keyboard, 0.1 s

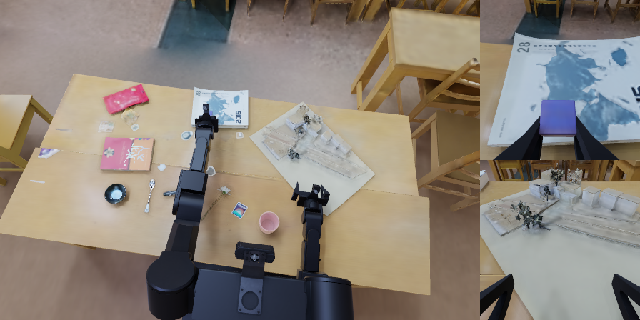R 315 1173 398, 11 36 93, 99 0 -12, 99. L -128 1161 732, 4 53 85, 100 0 -4, 28. Camera 1250, 1 91 40, 100 -2 0

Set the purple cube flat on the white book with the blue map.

R> x1 L> a1 f5 w4 x28
